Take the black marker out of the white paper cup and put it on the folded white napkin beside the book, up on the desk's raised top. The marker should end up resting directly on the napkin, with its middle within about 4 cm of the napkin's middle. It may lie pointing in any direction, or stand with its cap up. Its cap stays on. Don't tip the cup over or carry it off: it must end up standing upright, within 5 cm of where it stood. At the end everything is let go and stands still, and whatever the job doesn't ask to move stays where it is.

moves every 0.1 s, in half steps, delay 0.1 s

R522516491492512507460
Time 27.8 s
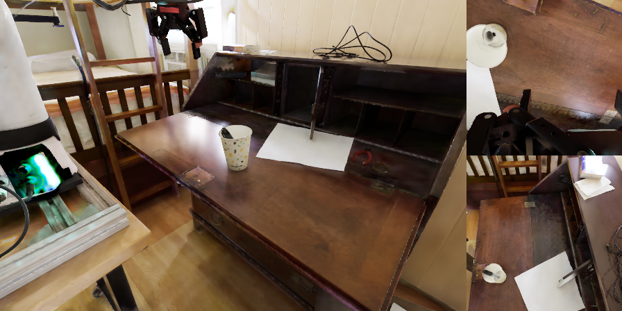C529 R468518406504598522410495542087e367420333

R544534481485526511460
R582558467472546522460
R615578453461560528460
R640594447453570535468
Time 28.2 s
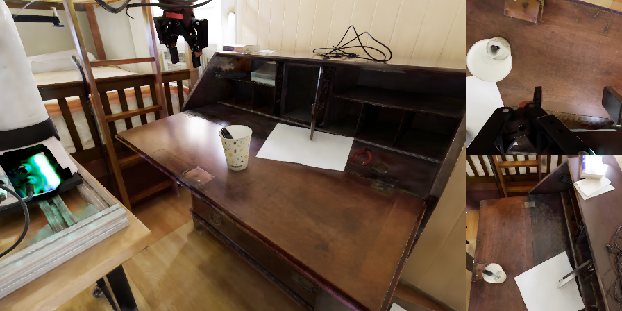C529 R472522403501599516416492554061e373417339

R653606445448574540477
R636612453451566537487
R620614460456558533500
R582598473468540525500
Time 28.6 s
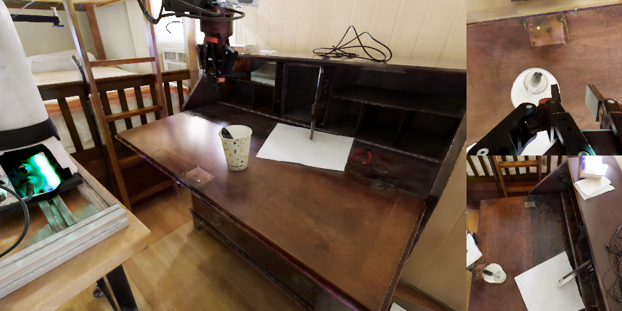C529 R489536395487599496441495580034e397413362

R549578482480526517500
R527542491490516509500
R513512496497510505500
R509492501501508502500
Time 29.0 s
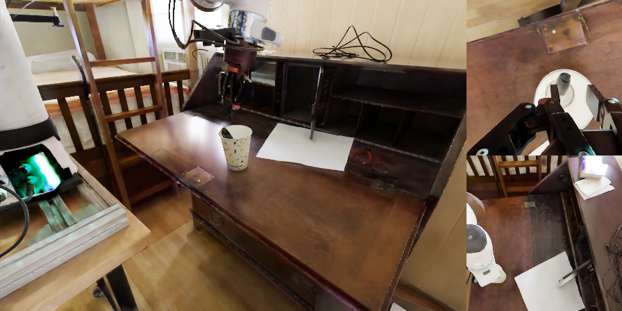C529 R496550392477596486450501587034e415417377

R507484502502508499500
R503484501503508501500
R501486502503506501500
R498488501
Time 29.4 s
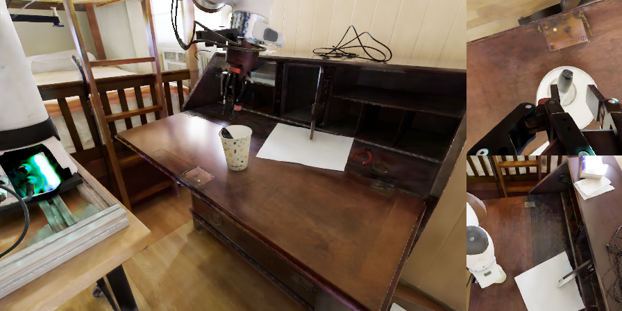C529 R497549392477596487452501588034e415418378

R498490501
R496494501
R496496501
hold
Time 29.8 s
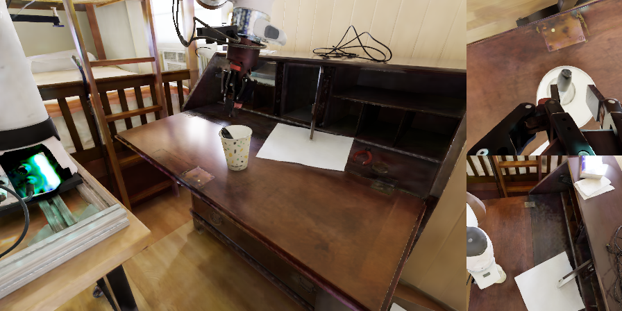C529 R497548392477596488453500588034e415418377

hold
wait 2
R495516497500506500500
R492528494498512501500
R487548492498516501500
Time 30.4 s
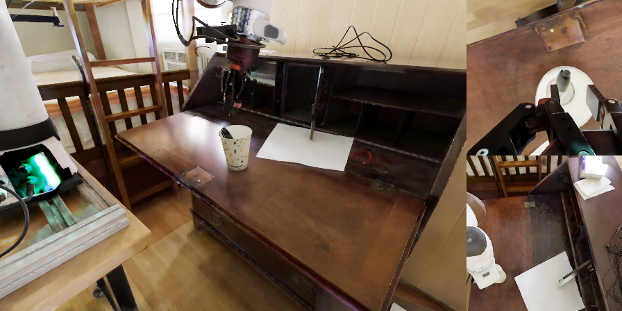C529 R497548392476596488455500589034e415418377

R487564487498518501500
R494568487499512498500
R498566488499508496500
R504554492498504494500
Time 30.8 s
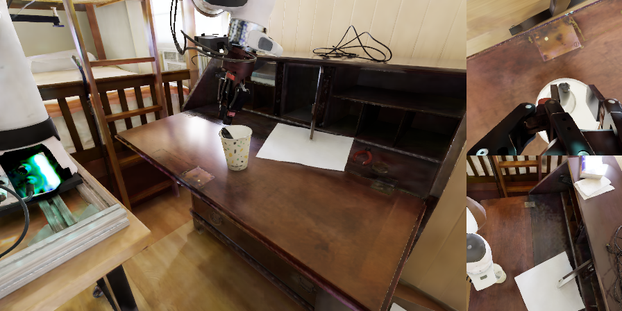C529 R493554391473596490462499592034e417418378

R507540496
R509528497
R512520498
R513516500
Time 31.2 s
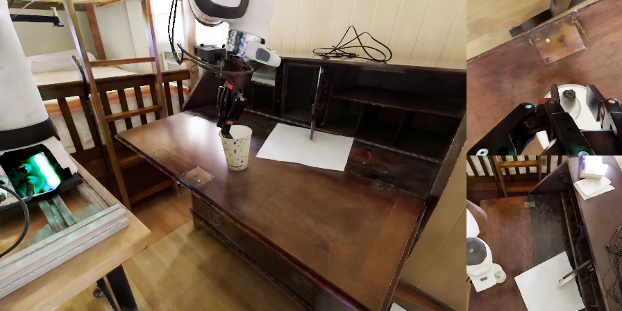C529 R492558390473596490463499593034e418419379

R513516500
R511516501
R511516501
R508514499
R504512499
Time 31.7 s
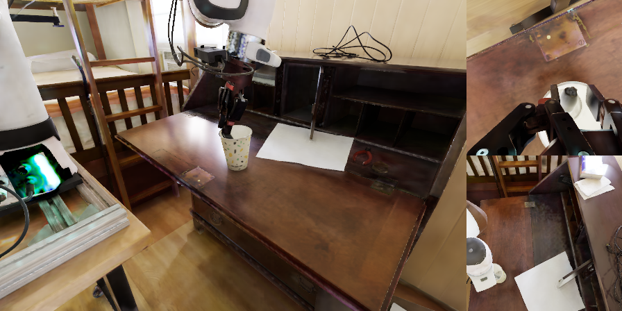C529 R493559390474596490463500593034e419420380

R503506501
hold
hold
hold
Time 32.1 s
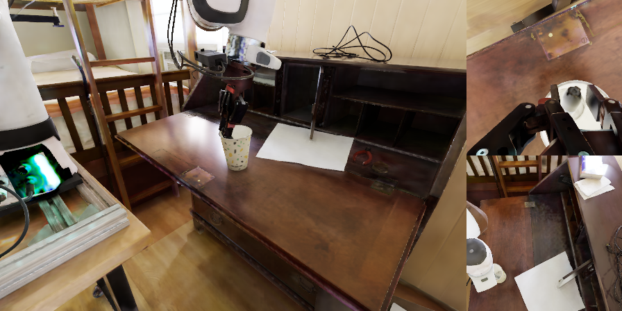C529 R494560390475596490463500593034e419420380

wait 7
R500498500500500500465
R500498500500500500465
R500498500500500500468
R500498500500500500477
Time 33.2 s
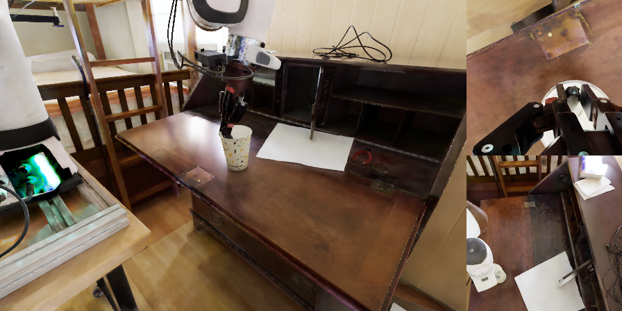C529 R494560390475596490463500593021e419420380

R497476499500500500480
R492454496500500500480
R485410492501500502480
R475370487
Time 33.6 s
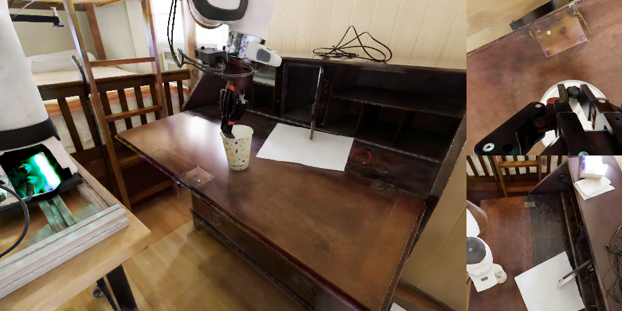C529 R494558391476597491464500593020e417419379

R471338489
R472320492498498501490
R481326519501494496490
R490340546503492491490
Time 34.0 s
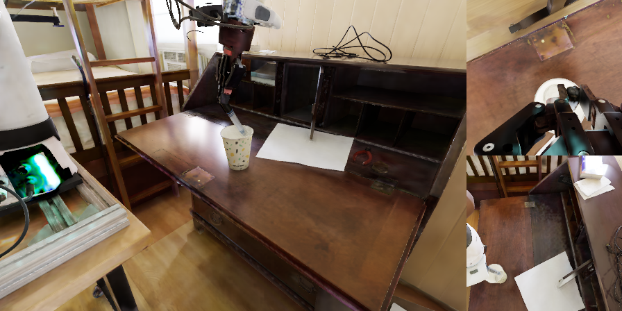C529 R493536392476597493463498593020e407414370

R499366580507488483490
R507386603510484478490
R512408620513482475490
R518422631516480472490
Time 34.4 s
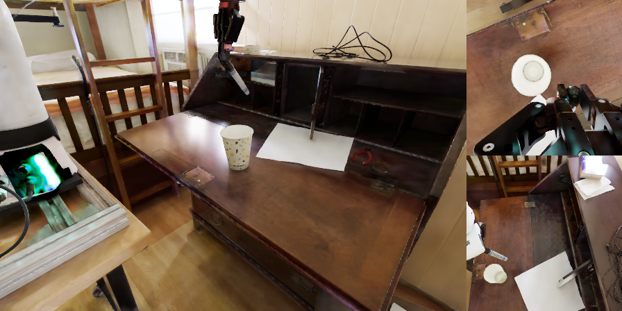C529 R494515406487599499458495590020e397412363

R526436643519480468490
R531446650523482467490
R533454656525482467490
R535460657525482467490
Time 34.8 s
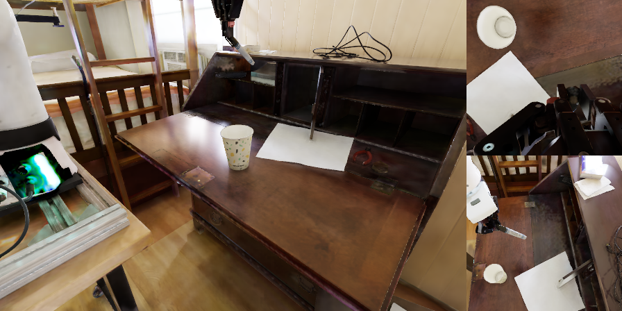C529 R497503429504599510447493585020e394412362

R536466659523480467490
R541472661523480467490
R545480666521480468490
R550488669521480468490
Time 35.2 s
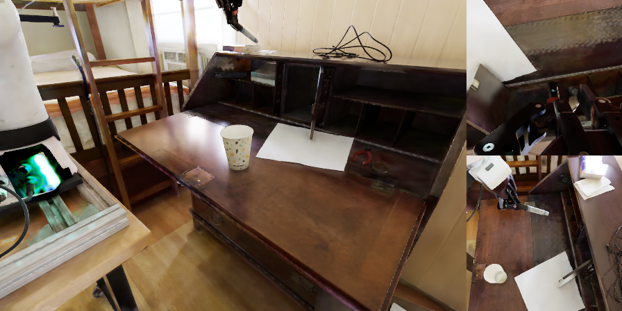C529 R500495454520595525438492578020e395412365

R553496672519480468490
R557502673519478468490
R560510674517478469490
R562516675517478467490
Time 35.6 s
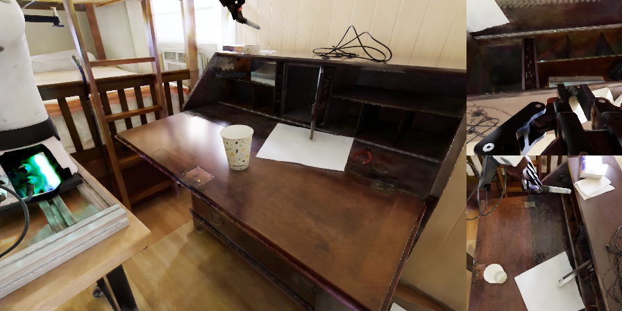C529 R505492480532586540431493572020e400413375

R565524677515480470490
R565532678512482473490
R568546673508484479490
R571556668504488482490
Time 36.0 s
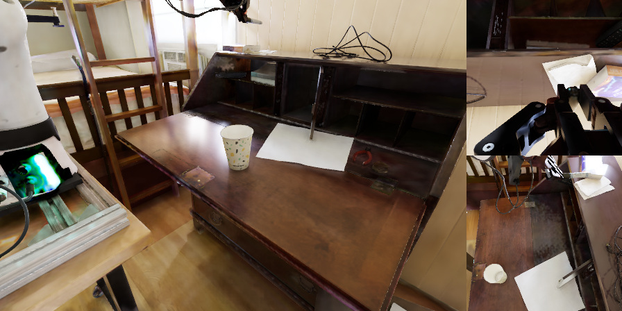C529 R510493504540576551425495566020e407419390

R571568649502490487490
R569576633501494489490
R559570603499494492490
R551562578497496492490
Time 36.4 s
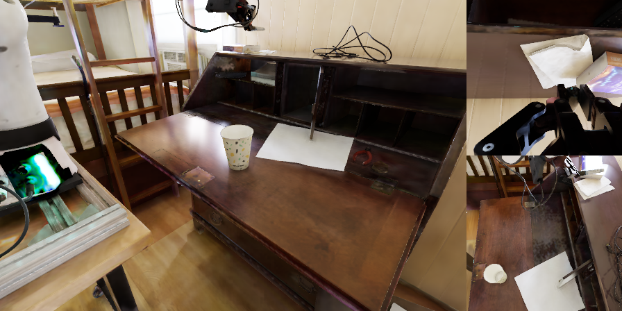C529 R517500524541574554423497563020e415429405

R538542551498496494490
R527524531
R519514519
R514510510
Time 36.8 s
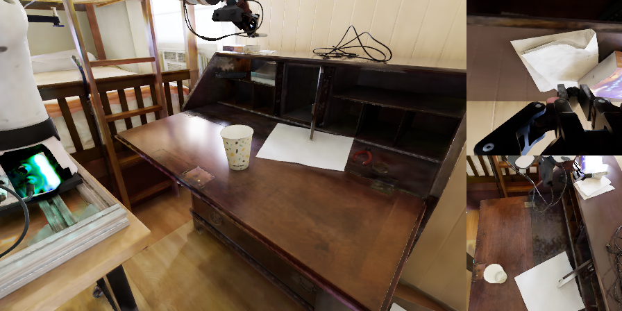C529 R521506531542573554422499563020e420435412

R513512506
R509516503
R509514501
R504510501
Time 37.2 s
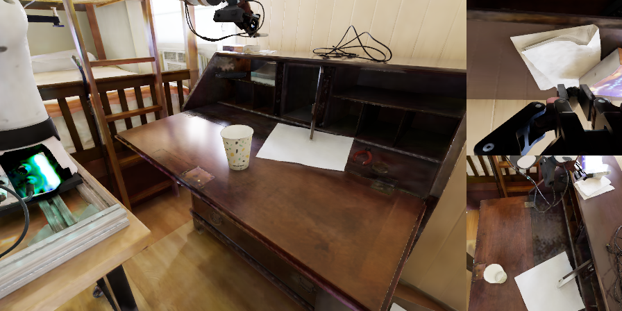C529 R522506532542573554422499563020e420437412

hold
hold
R497496499
R497496499
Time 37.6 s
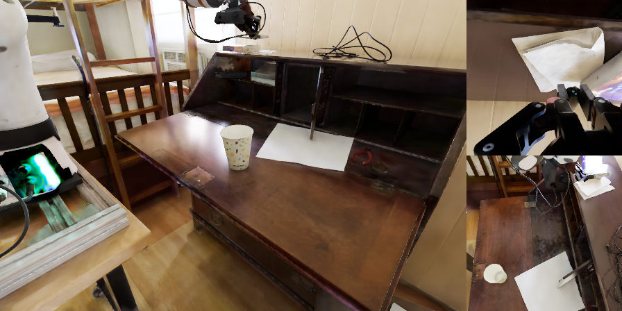C529 R523507532543573554421500562020e421438413

R497498497
R497500497
R497500497
R497500497
R497500497
R497500497
R497512499
R497524499
R500544500
R501560502
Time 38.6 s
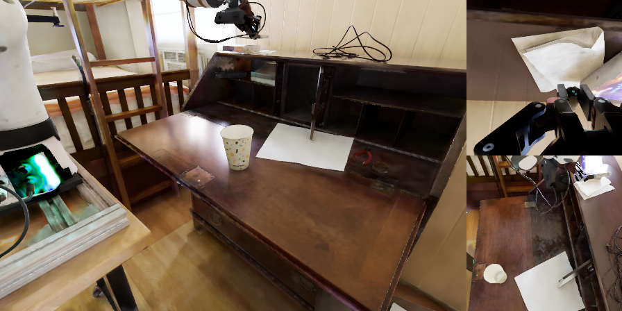C529 R523508532542573554421500562020e421438413

R502562506
R504556507
R503540508
R502526506
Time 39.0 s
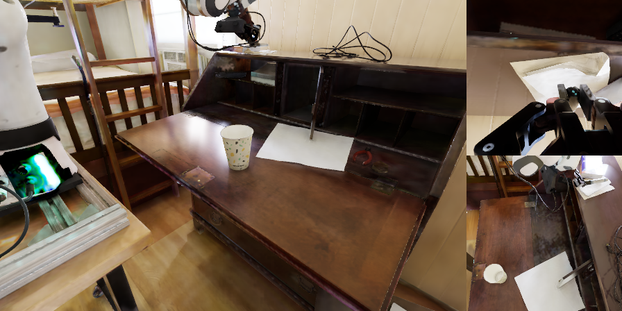C529 R523516532542574552421500562020e422440415

R502512506
R501504504
R501502504
R501502504
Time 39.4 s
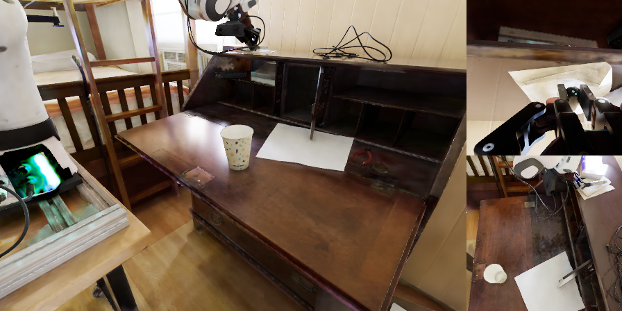C529 R523519532542574552421501562020e423441416

R501502504
R501502504
R501504502
R501504502
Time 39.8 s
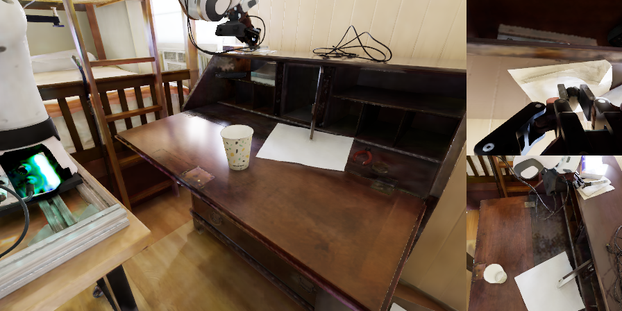C529 R523518532542573553421500562020e423442416

hold
hold
hold
R500500500500500500523
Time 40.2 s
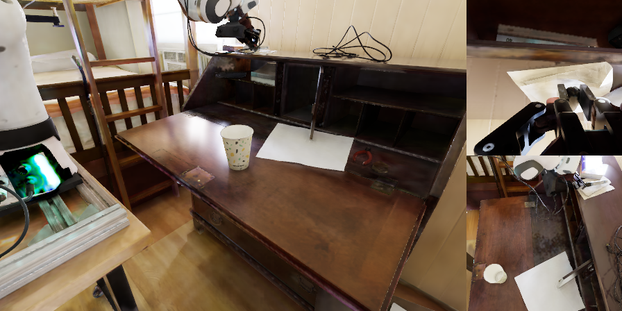C529 R523519533542573554421500562020e423442416

R500500500500500500523
R500500500500500500523
R500500500500500500515
R499486498500500500507
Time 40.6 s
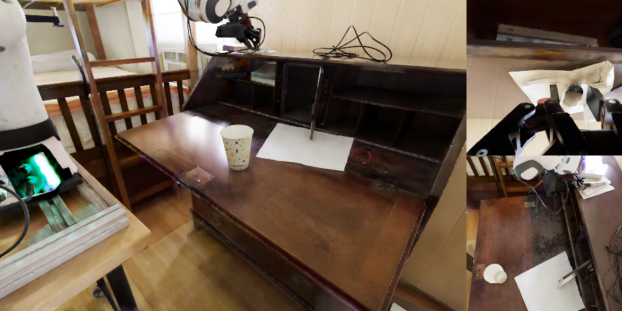C529 R523519533543573554421500562039e423442416

R497474499
R492444490
R485416482
R472392467
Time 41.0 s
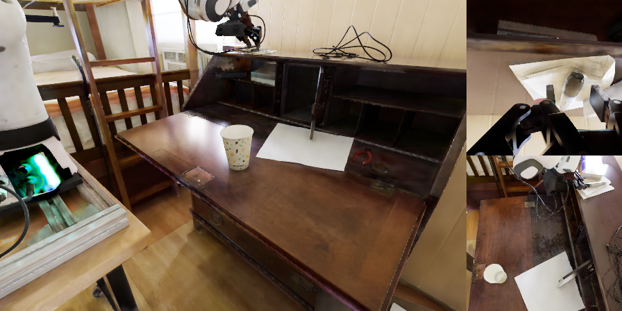C529 R523515533543572555421500562043e423440415

R460382450
R456400443493500504500
R458422442491502505500
R467458450491502505500
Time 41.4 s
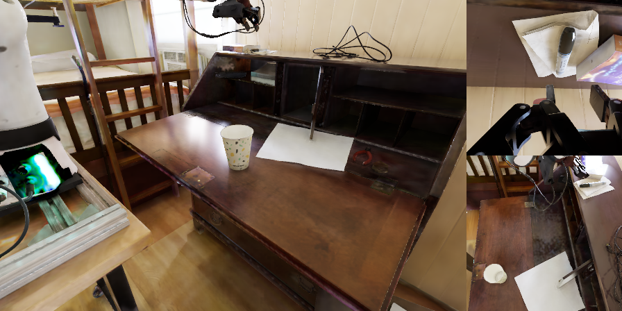C529 R521498531544569557421499561043e419434410

R477488461491502505500
R484506472491504505500
R490512476491504505500
R492508482491504505500
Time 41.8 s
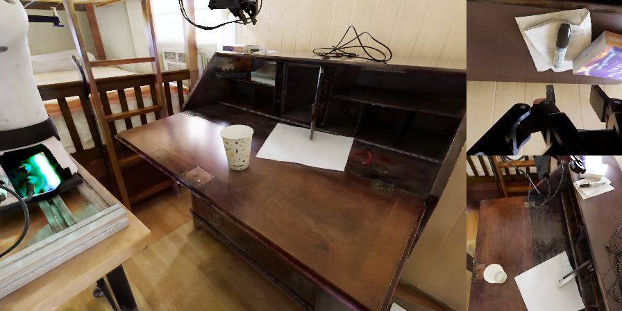C529 R518494528543570557421499561043e416429406

R494502483493504504500
R493498485495504504500
R494496489
R496498493
